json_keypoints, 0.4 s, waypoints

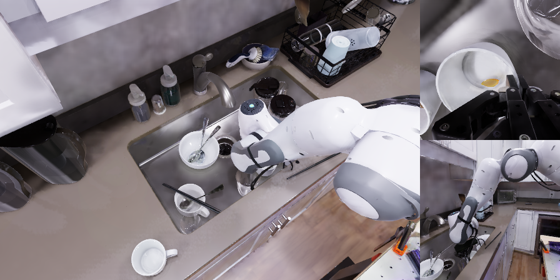R 610 11 -123, -9 -14 -99, 58 80 -17, 6. Camera 288 442 841, 44 -30 -85, -56 -83 0
{"arm": {"points": [621.4, 27.6, -4.9, 602.7, 0.8, -121.1, 617.6, 21.4, -125.4]}}

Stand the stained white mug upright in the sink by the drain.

{"arm": {"points": [616.4, 26.3, 14.3, 597.5, 0.8, -101.9, 609.3, 17.2, -105.6]}}
